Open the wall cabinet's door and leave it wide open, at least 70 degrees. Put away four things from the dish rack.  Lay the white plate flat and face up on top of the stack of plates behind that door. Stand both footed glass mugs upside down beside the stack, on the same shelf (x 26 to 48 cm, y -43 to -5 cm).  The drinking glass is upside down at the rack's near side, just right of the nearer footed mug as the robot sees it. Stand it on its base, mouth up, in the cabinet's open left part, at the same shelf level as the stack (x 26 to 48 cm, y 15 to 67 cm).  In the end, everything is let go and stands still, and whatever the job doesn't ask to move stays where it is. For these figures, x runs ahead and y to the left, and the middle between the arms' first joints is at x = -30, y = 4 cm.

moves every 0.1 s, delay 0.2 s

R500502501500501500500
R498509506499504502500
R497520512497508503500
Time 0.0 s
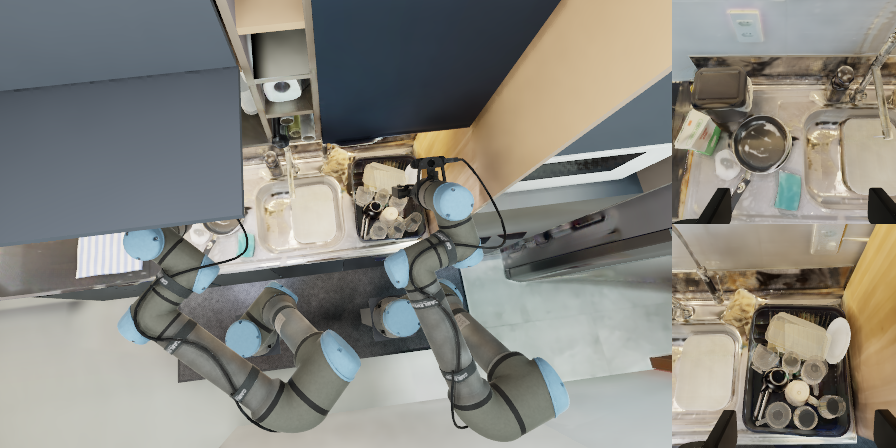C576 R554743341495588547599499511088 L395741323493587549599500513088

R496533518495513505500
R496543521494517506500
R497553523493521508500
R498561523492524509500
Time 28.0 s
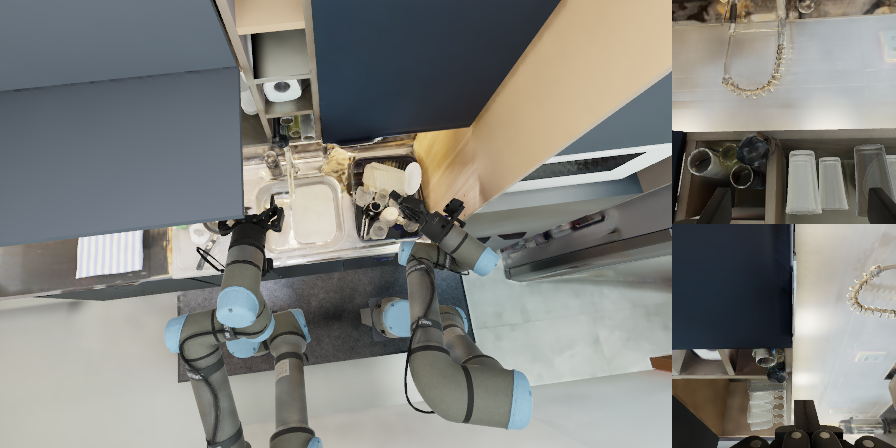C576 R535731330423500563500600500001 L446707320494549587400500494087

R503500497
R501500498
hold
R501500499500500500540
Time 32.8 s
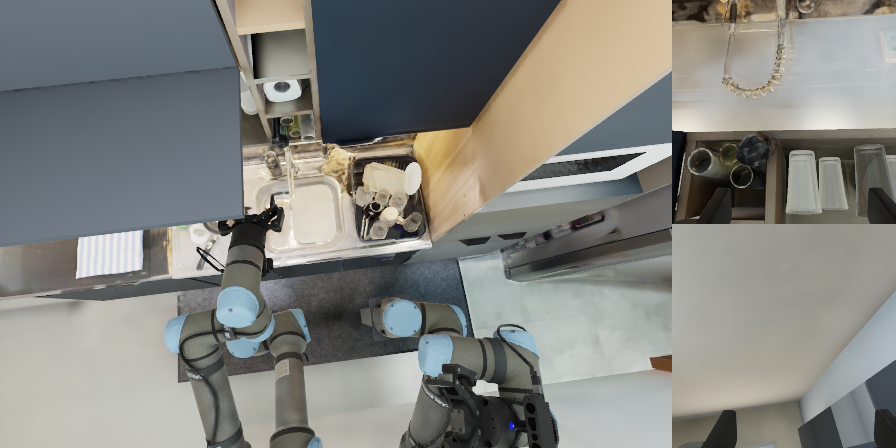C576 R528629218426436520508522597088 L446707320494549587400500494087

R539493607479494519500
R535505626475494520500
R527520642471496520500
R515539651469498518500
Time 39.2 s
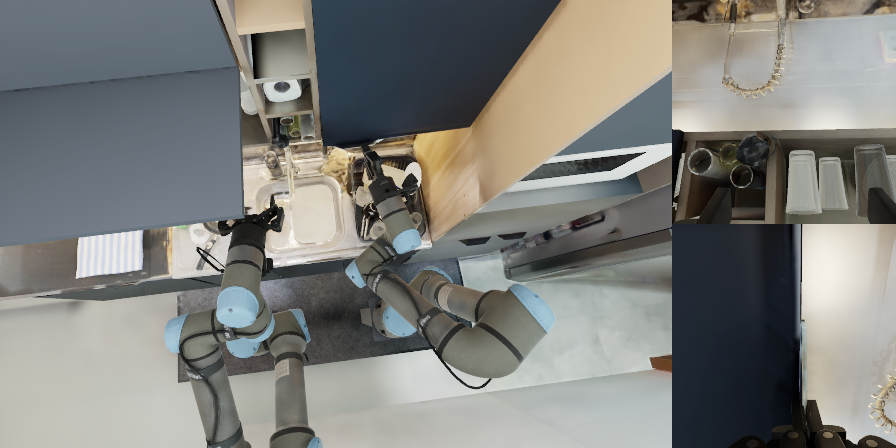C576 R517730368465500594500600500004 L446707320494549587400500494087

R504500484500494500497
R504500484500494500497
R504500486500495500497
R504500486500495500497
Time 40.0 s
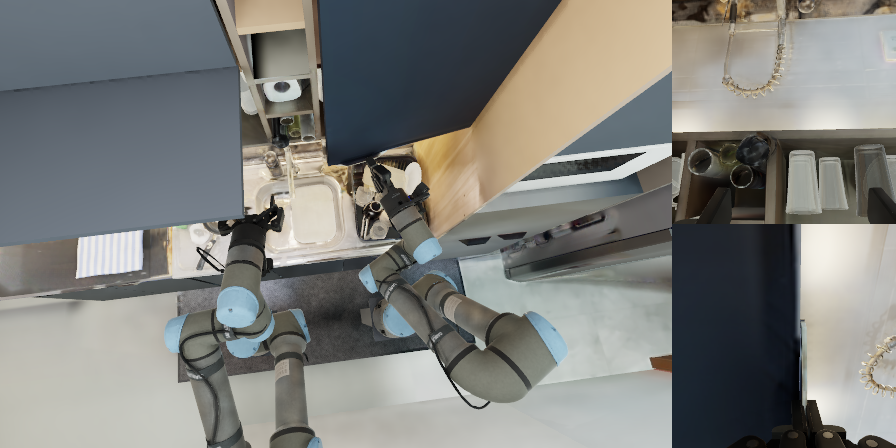C576 R520730356452500588500600500004 L446707320494549587400500494087

R506500485500494500497
R506500485500494500497
R506500486500495501497
R506500486500495501497
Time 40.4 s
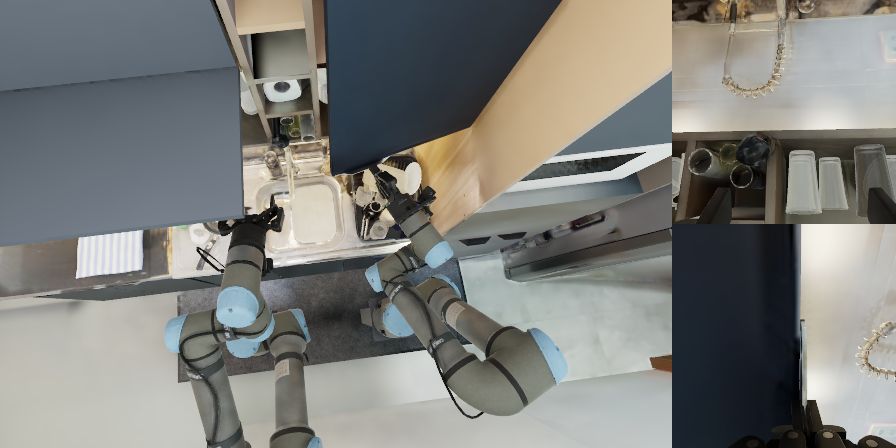C576 R523730350444500583500600500004 L446707320494549587400500494087

R507500486500494500497
R508500485500494500497
R508500486500494500497
R508500486500494500497
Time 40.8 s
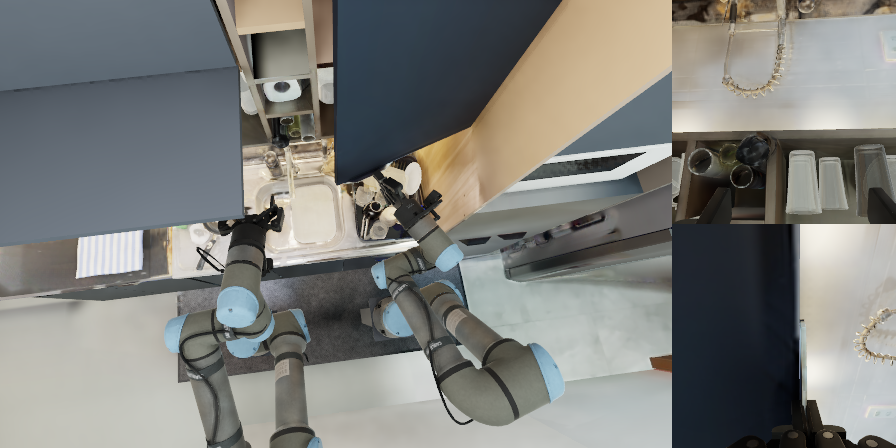C576 R525730345439500579500600500004 L446707320494549587400500494087

R508500486500494500497
R508500486500494500497
R507500488500495500497
R507500488500495500497
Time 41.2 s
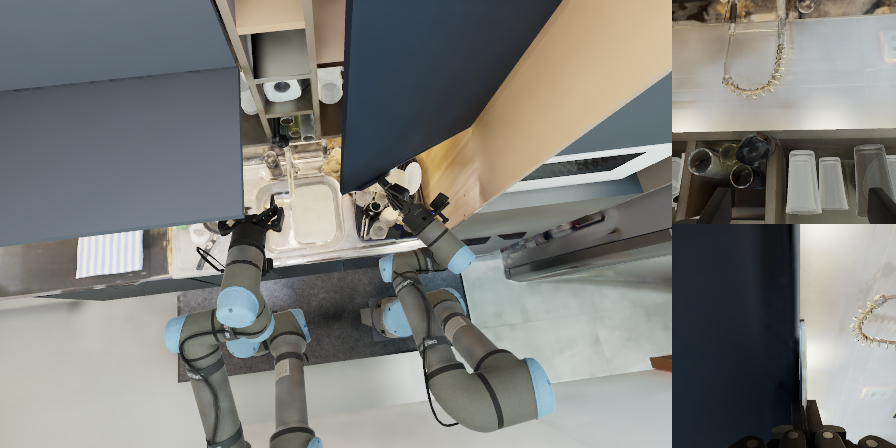C576 R528730341434500575500600500004 L446707320494549587400500494087

R508500488500495500497
R509500487500494500497
R508500488500494500497
R507500490500495500497
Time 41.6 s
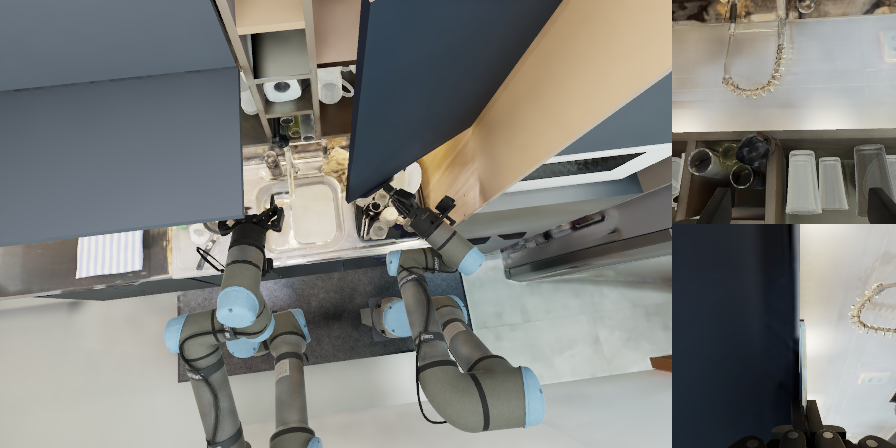C576 R531730336429500570500600500004 L446707320494549587400500494087

R506500491500496500497
R506500492500496500497
R505500492500496500497
R505500493500497500497
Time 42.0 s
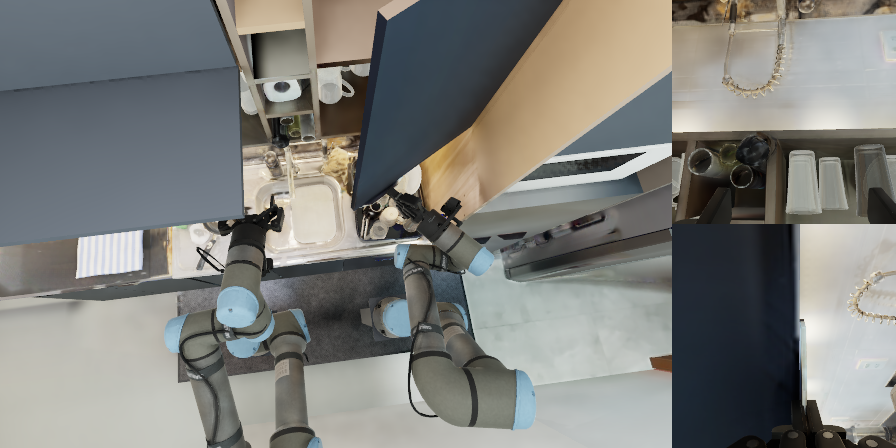C576 R534730332425500566500600499004 L446707320494549587400500494087

R504500493500497500497
R504500494
R503500494501497500497
R501500496
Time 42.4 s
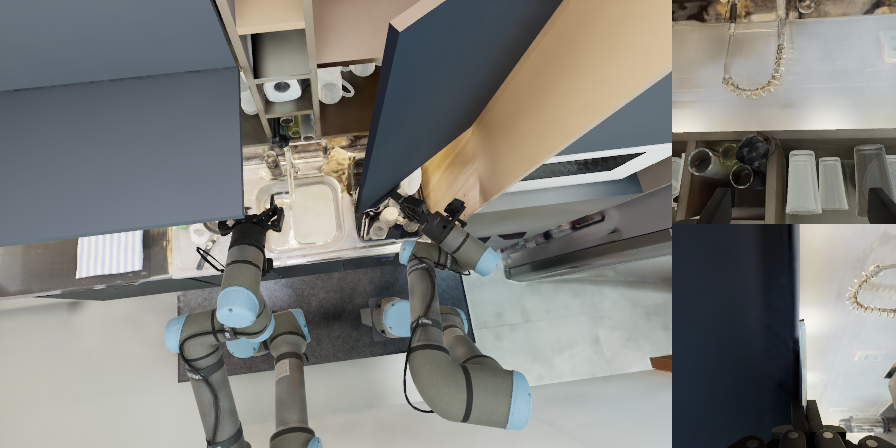C576 R536730330423500563500600499004 L446707320494549587400500494087

R500500498
hold
R500500498500499500540
R501500497500499500540
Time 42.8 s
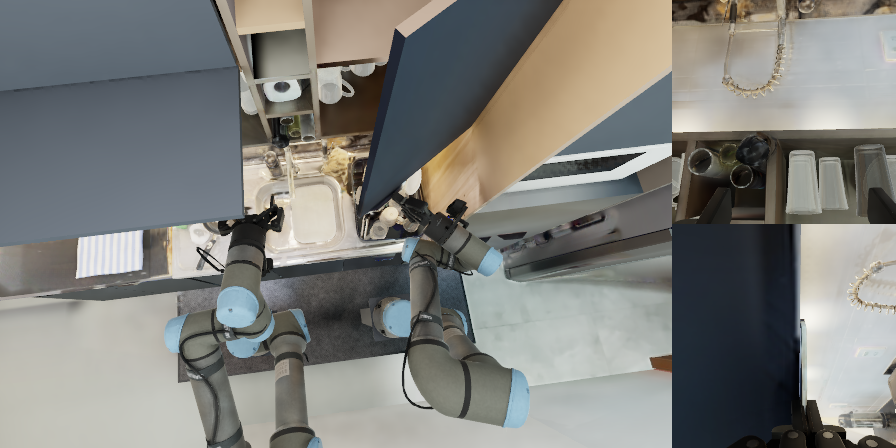C576 R537730329422500562500600500004 L446707320494549587400500494087

R502500497500500500540
R503500498500500500540
R503500498500500500540
R503500497500500500540
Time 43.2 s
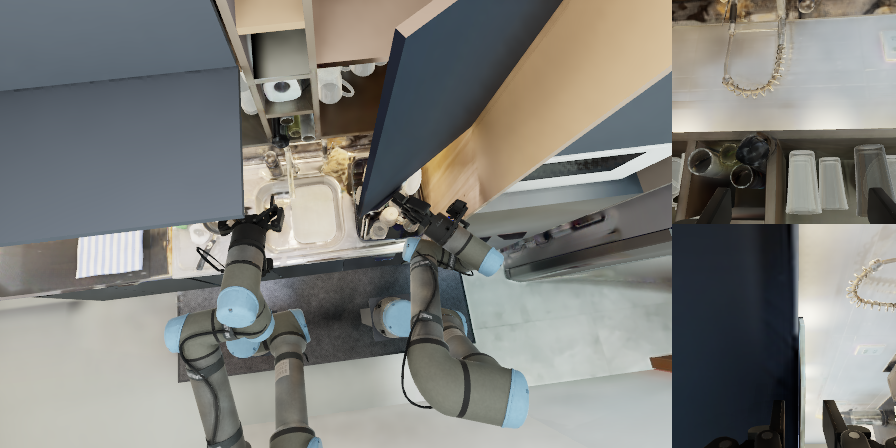C576 R537731329421500562500600500034 L446707320494549587400500494087

R502499498500500500536
R502499498500500500525
R502499498500500500514
R502499498
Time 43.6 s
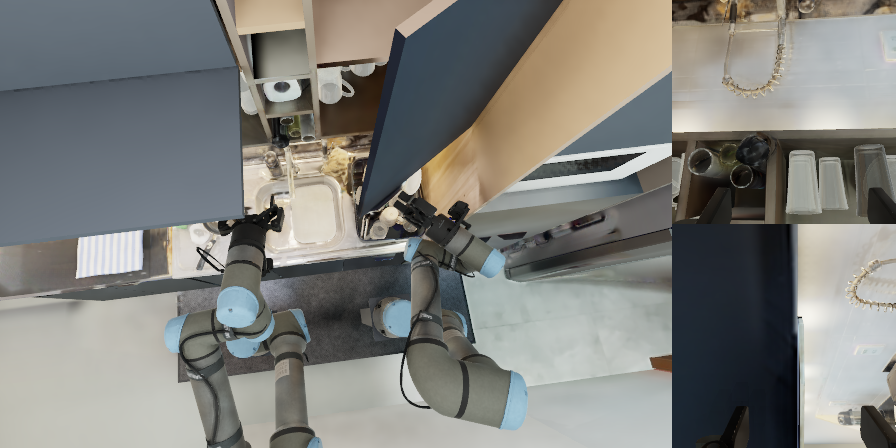C576 R538731328421500562500600499080 L446707320494549587400500494087

R502499498
R502499498
R503499498
R503499498
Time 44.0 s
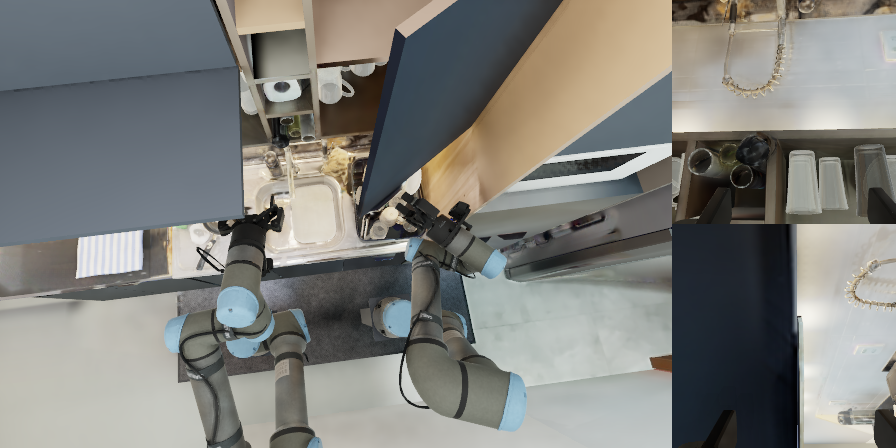C576 R539731327421500562500600499088 L446707320494549587400500494087

R502500498
R502500498
R502500498
R501500499
